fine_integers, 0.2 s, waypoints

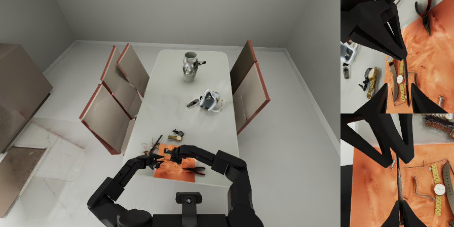R 446 73 93, 7 50 -87, 99 -13 0, 4. L 447 136 102, 33 -84 -43, -70 9 -71, 29. Camera -53 43 1200, 64 3 -77, 1 -100 -3
44612,7274,9265,-20661,-18044,-5539,425,44695,13595,10173,12645,-21980,15797,2897

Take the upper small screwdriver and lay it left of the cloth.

44669,7172,9309,-20658,-18080,-5578,0,44710,13613,10188,12646,-21976,15800,2972
